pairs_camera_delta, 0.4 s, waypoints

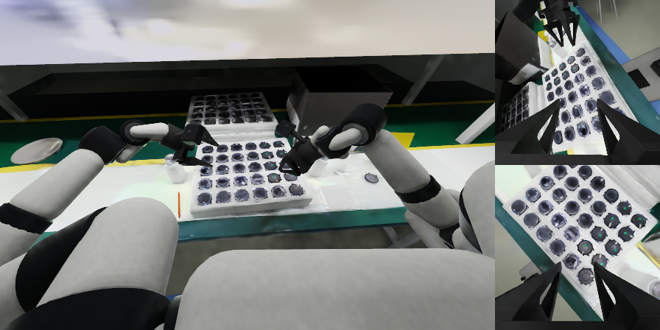R 122 -2 548, -43 34 84, 61 -57 54, 52. L -102 -30 502, 77 35 54, -24 94 -26, 61. Base. Camera 568, 0 -69 -72

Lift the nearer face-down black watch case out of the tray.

R: position x=+0 y=+0 z=+0 rotation rx=-0.3 ry=+0.5 rz=+0.4 grip=-1 | L: position x=-1 y=+0 z=+1 rotation rx=+0.0 ry=-0.3 rz=-0.6 grip=-1 | base forward=+20 left=+2 turn_left=-0.2
